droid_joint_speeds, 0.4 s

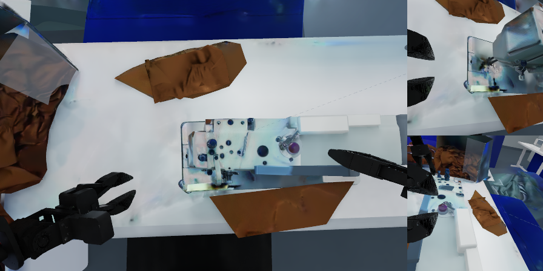R joints 24 -65 -32 -115 -144 63 -27, 354 -238 289, 36 71 -61, 4 -66 -75, 28. L joints -48 88 -88 -141 26 26 -10, 289 168 103, 30 -54 -79, -95 -16 -26, 27. Camera 321 20 862, 11 -3 -99, 0 -100 3

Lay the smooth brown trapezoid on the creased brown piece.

[0.21, 0.17, -0.26, -0.11, -0.09, 0.06, -0.23, 0.69, 0.00, -0.04, -0.02, -0.01, -0.25, 0.01, -0.17, 0.70]
